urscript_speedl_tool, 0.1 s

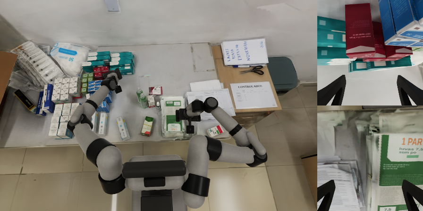R 155 1015 358, -1 100 1, -100 -1 -1, 89. L -329 1010 670, -43 66 62, -87 -10 -49, 68. Camera 1161, -1 91 40, 100 1 0

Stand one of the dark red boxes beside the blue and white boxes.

speedl(in_tool([0.000, 0.000, 0.000, 0.00, 0.00, 0.00]), a=5) # right
rq_move(3) # right
speedl(in_tool([-0.023, -0.006, 0.038, -0.05, -0.11, 0.04]), a=5) # left
rq_move(58) # left
